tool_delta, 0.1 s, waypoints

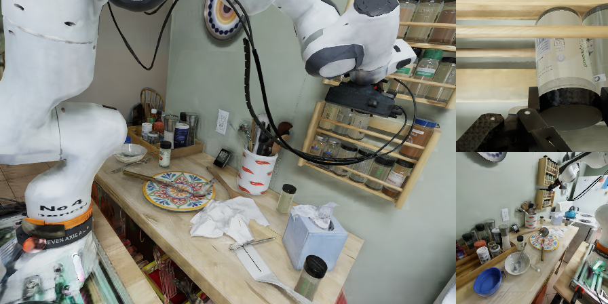R 416 75 693, 52 60 61, -76 0 65, 50. Camera 503, 7 37 93, 98 -18 0

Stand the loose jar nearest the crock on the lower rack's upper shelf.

R498497500501499501472
